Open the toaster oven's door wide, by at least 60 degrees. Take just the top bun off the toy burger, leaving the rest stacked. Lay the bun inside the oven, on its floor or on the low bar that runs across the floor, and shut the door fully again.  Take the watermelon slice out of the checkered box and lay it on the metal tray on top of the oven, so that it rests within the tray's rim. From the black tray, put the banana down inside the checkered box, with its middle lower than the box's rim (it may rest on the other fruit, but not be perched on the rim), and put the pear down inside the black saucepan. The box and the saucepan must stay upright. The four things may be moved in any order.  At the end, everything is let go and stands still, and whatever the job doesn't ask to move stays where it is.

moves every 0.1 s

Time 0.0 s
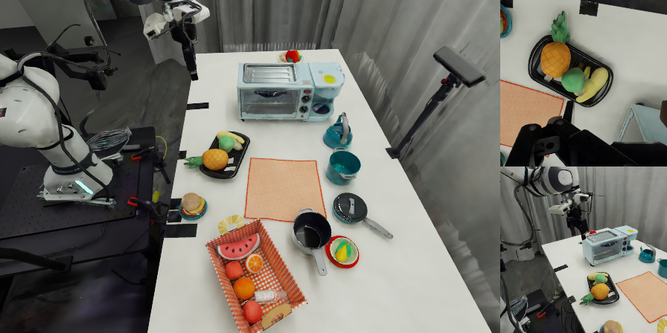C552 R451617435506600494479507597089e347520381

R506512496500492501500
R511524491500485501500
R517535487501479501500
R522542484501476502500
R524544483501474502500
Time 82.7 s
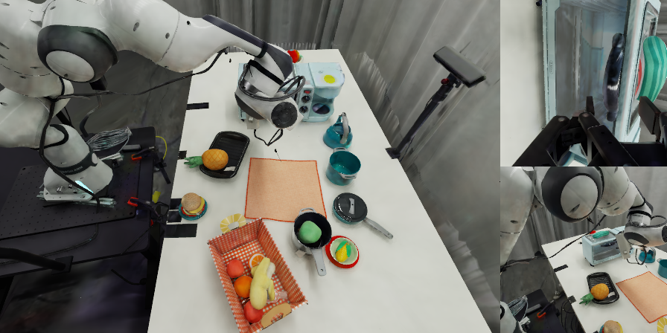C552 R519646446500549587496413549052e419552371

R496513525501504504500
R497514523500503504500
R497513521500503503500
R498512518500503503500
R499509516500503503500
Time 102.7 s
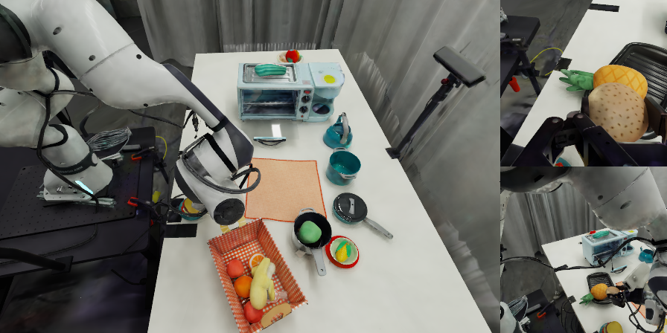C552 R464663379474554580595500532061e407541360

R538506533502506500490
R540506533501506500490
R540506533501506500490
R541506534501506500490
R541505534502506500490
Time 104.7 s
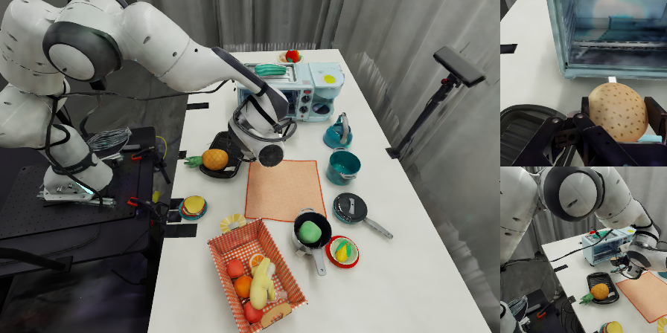C552 R509667432496547588600500504061e422555374

R530508539502505500490
R526507534502504499490
R522507531501503499490
R519506526501503499490
R517505522501503499490
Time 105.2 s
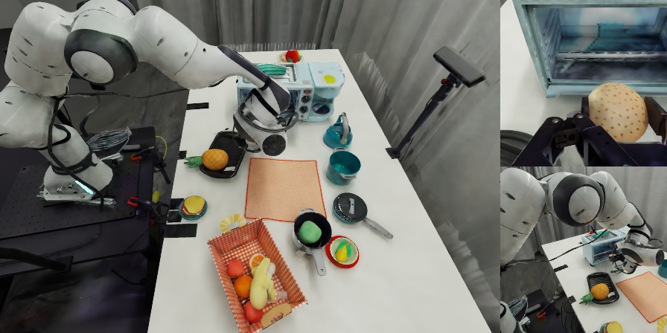C552 R514668444499547588600500501061e424559378

R516504520501503499490
R514504517
R513504514
R513504513
R513503512
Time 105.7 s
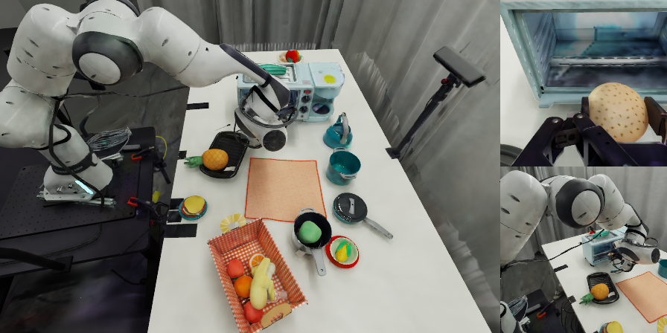C552 R515669449500547588600500500061e425561380

R513503512501502500490
R512503512
R511503510
R510503507
R510502505
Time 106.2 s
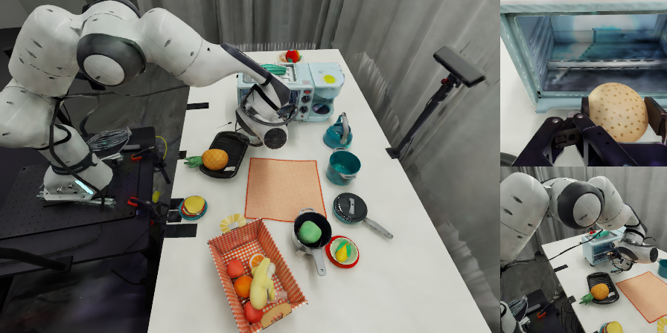C552 R516670451500547589600501499061e426562381

R510502504
R508501503
R506501502
R503501501
hold
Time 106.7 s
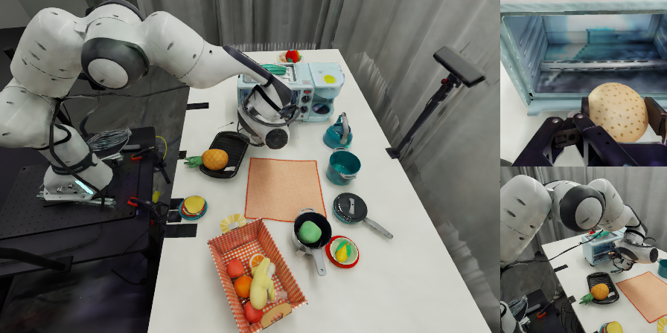C552 R518670452501546589600500498061e427564381

hold
hold
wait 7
R499502514
R500505529
R500508540
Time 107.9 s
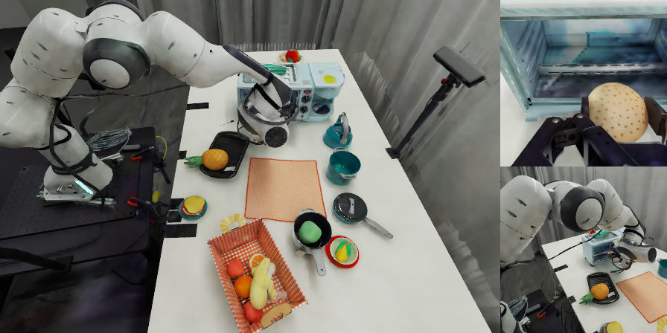C552 R518670456502545589600500498061e427564382

R501512548
R503514550
R505514546
R506512543
R507510539
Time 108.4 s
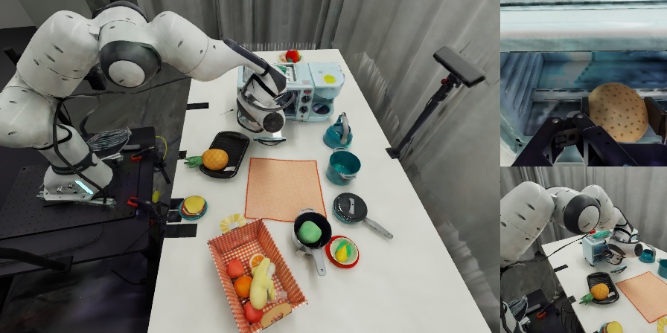C552 R517674474501546589600501498061e428568390

R507508529
R508507525
R507506522
R507505520
R506505518
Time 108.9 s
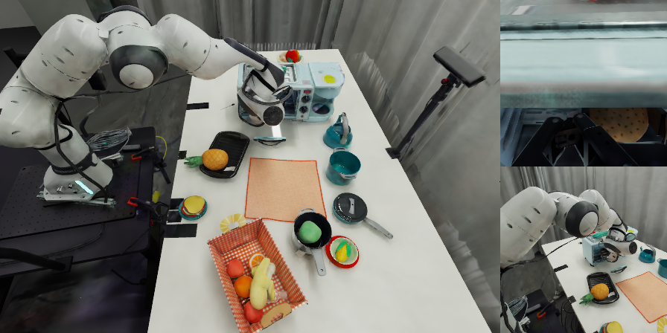C552 R518675483501546589600501498061e428572394

R505505516
R505505511
R505507507
R505510504
R504511503
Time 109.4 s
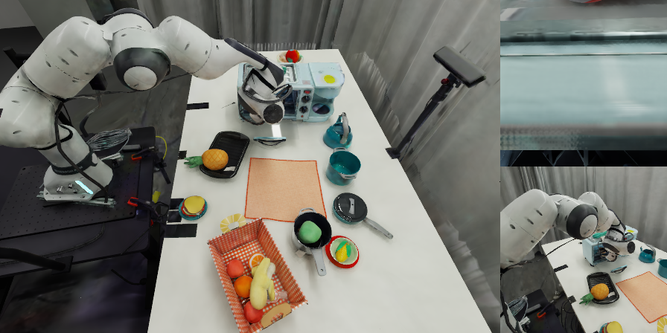C552 R518676486501546589600501498061e429574395

R504511503
R503511504
R503508504
R503506503
R503504503
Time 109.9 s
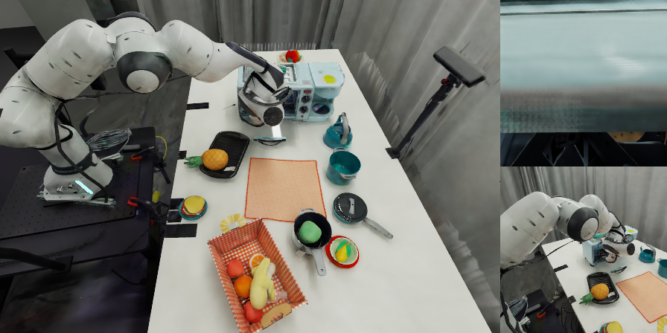C552 R518679487501546589600502498061e430576396

R503503503
R503502502
R502502502
hold
hold
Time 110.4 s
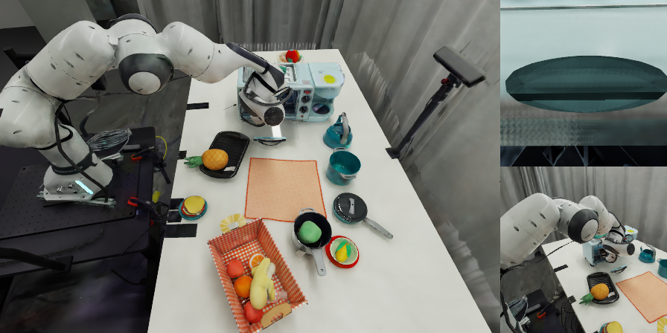C552 R519679488502546589600501498061e430577396

hold
R499501499
R499501499
R499501499
R499501499
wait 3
R499501499500500500525
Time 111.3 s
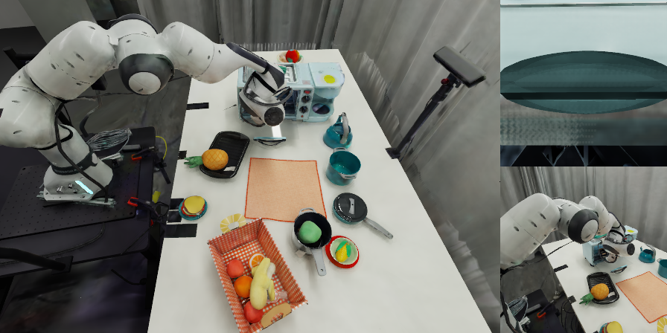C552 R519679488502546589600500498061e430578396

R499501499500500500525
R499501499500500500525
R499500499500500500518
R500498499500500500508
R500497499
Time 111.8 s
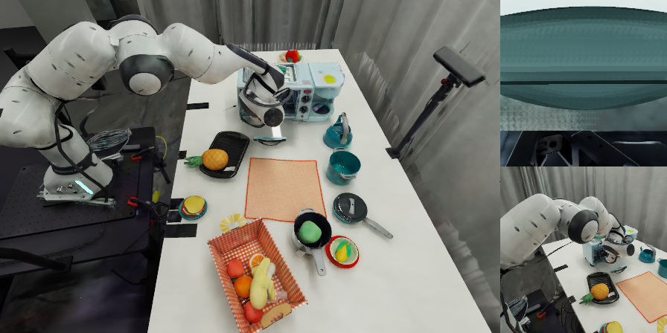C552 R519680487501546589600500498086e430578396

R500497499
R500497499
R500497499
R500497499
R500497499
R500497500
R499493486
R498488473
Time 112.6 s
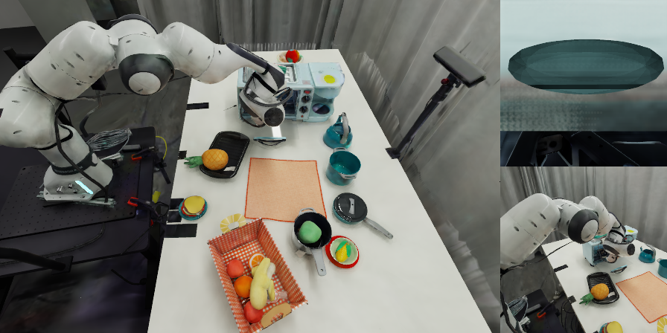C552 R520679486502546589600500498086e430577395

R498487460
R495486452
R492487454
R490490460
R488493468501497501500
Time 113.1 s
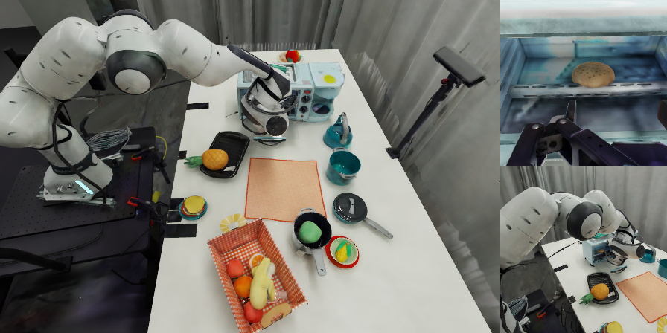C552 R523675470506545589600499494086e429572389

R487496476500496501500
R486497482500496502500
R487498486500496502500
R487498488499496502500
R487498489499496501500
